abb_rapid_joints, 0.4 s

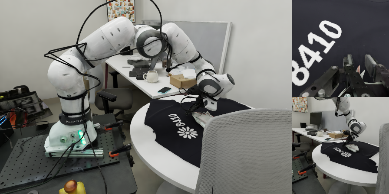R joints -7 57 7 -78 26 110 42, 634 97 30, -31 53 -79, 86 51 0, 28. Camera 79 -732 576, 28 86 -41, 95 -31 0
MoveAbsJ [-7.4,57.2,7.0,-77.5,26.0,110.2,42.3], vmax, fine, tool0;
g_MoveTo 28.0;

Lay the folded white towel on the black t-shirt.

MoveAbsJ [-7.3,56.7,6.9,-77.3,25.8,109.2,42.6], vmax, fine, tool0;
g_MoveTo 86.6;
